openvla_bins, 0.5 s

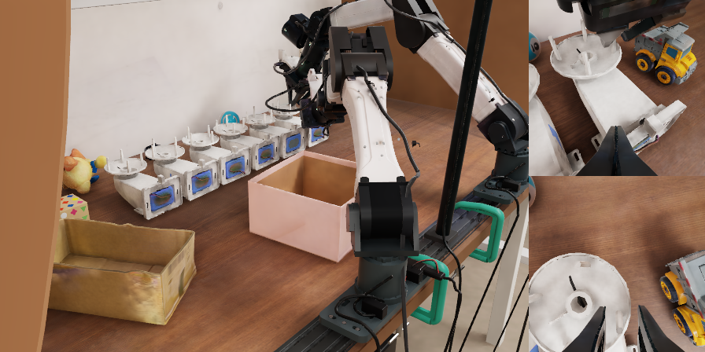R 83 -201 1445, -27 67 69, 78 -27 57, 22. L 116 -145 1346, -24 6 97, 96 -12 24, 0. Camera 480, -1 -92 -40

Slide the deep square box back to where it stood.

135 102 102 138 123 135 80 114 124 85 126 117 121 46
